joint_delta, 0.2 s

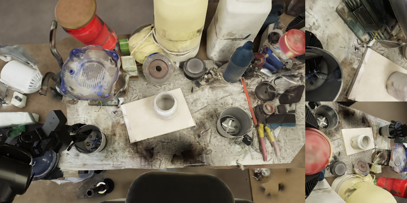R joints 70 -106 -89 -88 -45 16 94, 446 -317 339, -4 68 -73, 100 7 1, 75. L joints 51 55 44 -144 31 53 -47, 290 307 57, 33 -49 -81, -79 -62 6, 11. Camera 145 6 868, 29 6 -95, -1 -100 -7

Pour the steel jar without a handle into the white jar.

R500500500500500500500459 L499500500500500501500489
